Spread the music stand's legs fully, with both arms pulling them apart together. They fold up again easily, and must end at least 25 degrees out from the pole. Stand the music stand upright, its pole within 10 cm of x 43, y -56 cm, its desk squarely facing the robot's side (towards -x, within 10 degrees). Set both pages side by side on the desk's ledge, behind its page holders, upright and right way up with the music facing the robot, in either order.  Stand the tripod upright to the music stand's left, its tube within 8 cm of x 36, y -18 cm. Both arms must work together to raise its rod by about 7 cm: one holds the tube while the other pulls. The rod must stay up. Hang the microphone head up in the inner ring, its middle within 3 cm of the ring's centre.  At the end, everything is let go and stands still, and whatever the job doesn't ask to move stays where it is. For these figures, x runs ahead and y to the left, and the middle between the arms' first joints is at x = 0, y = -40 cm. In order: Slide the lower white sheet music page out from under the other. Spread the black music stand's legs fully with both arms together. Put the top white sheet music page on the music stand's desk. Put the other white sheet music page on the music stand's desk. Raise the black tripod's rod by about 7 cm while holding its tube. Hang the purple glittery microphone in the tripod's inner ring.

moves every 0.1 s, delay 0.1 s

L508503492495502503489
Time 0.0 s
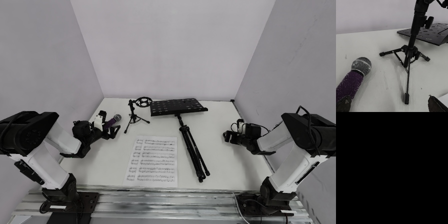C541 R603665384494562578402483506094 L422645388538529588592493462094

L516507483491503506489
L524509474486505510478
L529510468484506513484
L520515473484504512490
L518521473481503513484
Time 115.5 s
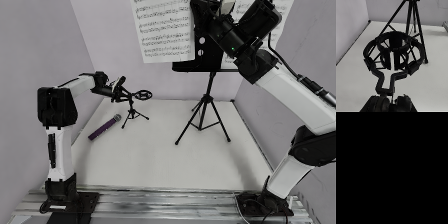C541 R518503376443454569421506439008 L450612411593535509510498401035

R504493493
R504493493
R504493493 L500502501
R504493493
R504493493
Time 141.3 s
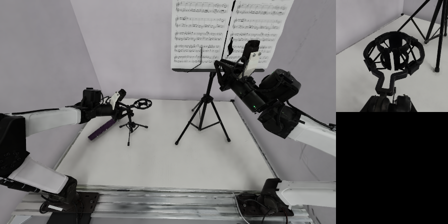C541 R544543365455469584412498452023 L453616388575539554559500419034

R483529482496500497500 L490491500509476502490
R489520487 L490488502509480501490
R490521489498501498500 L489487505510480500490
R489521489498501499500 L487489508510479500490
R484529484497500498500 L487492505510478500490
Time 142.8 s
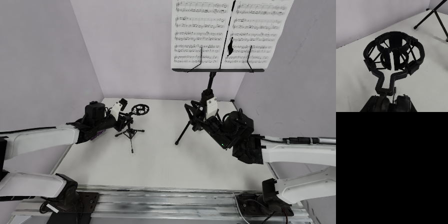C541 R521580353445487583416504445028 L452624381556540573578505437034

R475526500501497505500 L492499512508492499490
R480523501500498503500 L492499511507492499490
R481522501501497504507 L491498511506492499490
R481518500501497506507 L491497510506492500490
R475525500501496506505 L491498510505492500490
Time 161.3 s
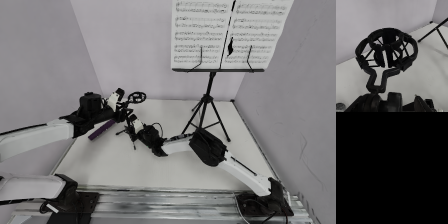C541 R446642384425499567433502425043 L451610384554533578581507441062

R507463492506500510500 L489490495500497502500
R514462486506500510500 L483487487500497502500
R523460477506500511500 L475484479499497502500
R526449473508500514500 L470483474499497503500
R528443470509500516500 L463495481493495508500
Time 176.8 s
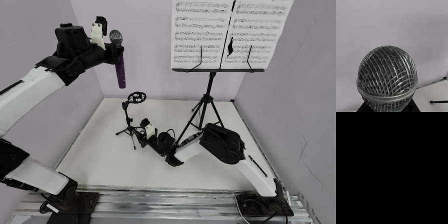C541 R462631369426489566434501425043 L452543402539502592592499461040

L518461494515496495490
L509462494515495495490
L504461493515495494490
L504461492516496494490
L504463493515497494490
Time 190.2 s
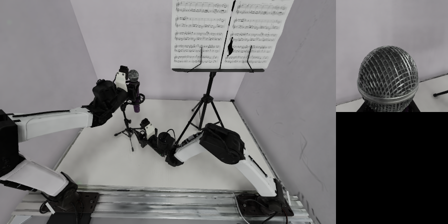C541 R462631369426489566434501425043 L461583399536494593593502464040

L501487497509500494490
L502486497508500494490
L502486497508500494490
L502486498508499494490
L502487498508499495490
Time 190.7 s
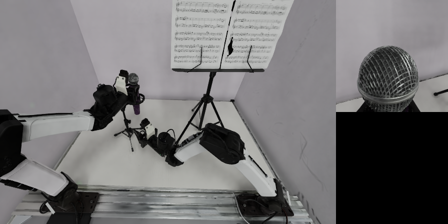C541 R462631369426489566434501425043 L460585399536493593593501464040

L502487498507500495490
L502489499507500495490
L502491499506500496490
L503491499505500496490
L503491499505500497490
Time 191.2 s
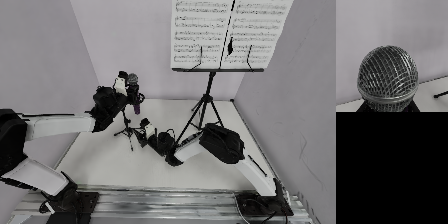C541 R462631369426489566434501425043 L460586398535489593593501464040

L503491499504499497490
L503491499504499497490
L503491499504499497527
L503491500504500497527
L503491500504500497526
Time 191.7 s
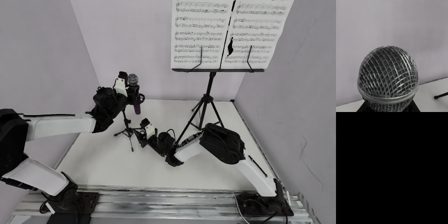C541 R462631369426489566434501425043 L460586399535490593593501464064

L502488499504500497500
L502486498505500497500
L502485498505500497500
L502485498505499497500
L502485498505499496500
L502485498505500496500
L502485498505500496500
L502485498505500496500
L502485498505500496500
L502485498505500496500
L502485498505500496500
L502485498505500496500
L502485498505499496500
L501486498505499497500
L502486499505500497500
L502486499504500497500
L501486499504500497500
L501486499504500497500
L501486499504500497500
L502486498504500497500
L502486498504500497500
L501487499504499497500
L501487499504500497500
L501487499504500497500
L501487499504500497500
L501487499504500497500
L501487499504500497500
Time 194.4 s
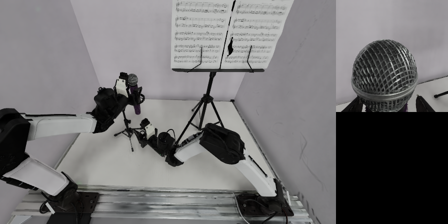C541 R462631369426489566434501425043 L460587399535489593593501464066

L501488499504500497500
L501490499503500498500
L497493491
L493495482
L487496469
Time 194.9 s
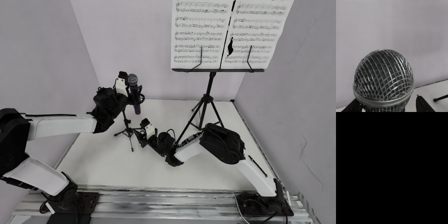C541 R462631369426489566434501425043 L461585397536487592593500464066

L483494461
L485493468
L487498475
L490508481497498502500
L491515482496498504500
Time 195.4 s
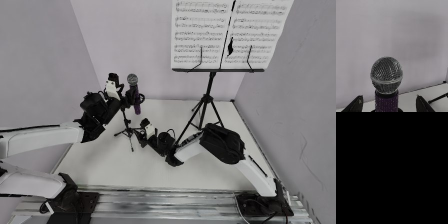C541 R462631369426489566434501425043 L456580385535481592593498464066

L492512483496498504500
L493509487497498503500
L493510490497499503500
L494512492496499504500
L495513492496499504500
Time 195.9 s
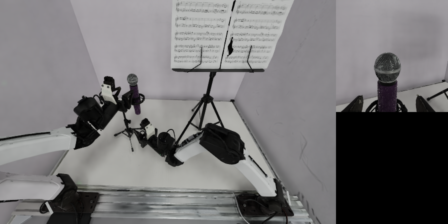C541 R462631369426489566434501425043 L454581380535481592593498464066

L495511491496499504500
L496511490497499503500
L496512493497499504500
L497512496497499504500
L498512499497499504500
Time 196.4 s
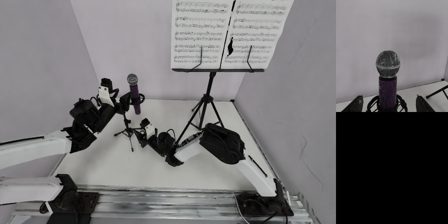C541 R462631369426489566434501425043 L453580377535481592593498464066

L498512500496499504500
L498512499496499503500
L498511499497499503500
L498510499497500503500
L499510499497500503500
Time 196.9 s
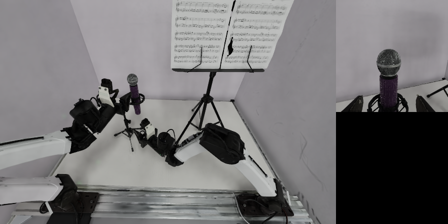C541 R462631369426489566434501425043 L453581377534482592594498465066

L499509499497500503500
L499509499497500503500
L498509499497500503500
L498509499497499503500
L499509499497499503500
L499509499497500503500
L499509500497500503500
L499509500498500503500
L499508500498500502500
L499508499498500502500
L499508499498500502500
L499508499498500502500
L499508500498500502500
L499508499498500503500
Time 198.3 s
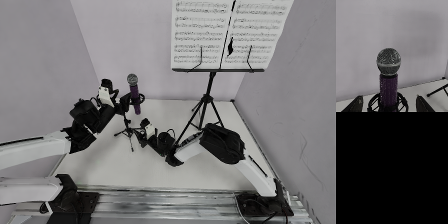C541 R462631369426489566434501425043 L453581377535483592594498465066

L499507499498500502500
L500506499
L499506499
L499507500498500502500
L499507500498500502500
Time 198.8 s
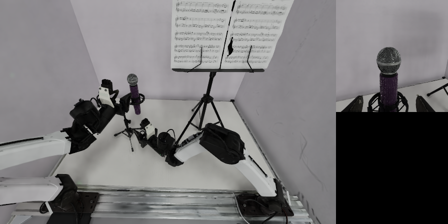C541 R462631369426489566434501425043 L453582376535483592594498465066

L499507499498500502500
L500507499498500502500
L500506499
L499506500
L499506500
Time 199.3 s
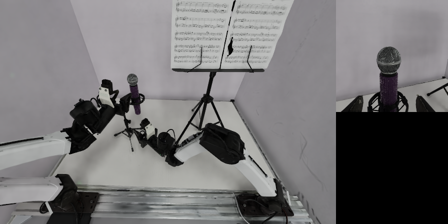C541 R462631369426489566434501425043 L453582376535483592594499465066

L499506500
L500506499
L499506500
L499506500
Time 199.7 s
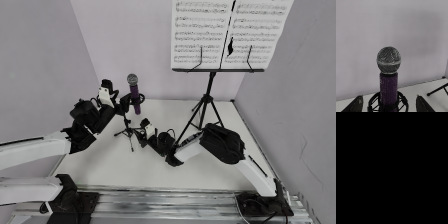C541 R462631369426489566434501425043 L453582376535483592594499465066

done
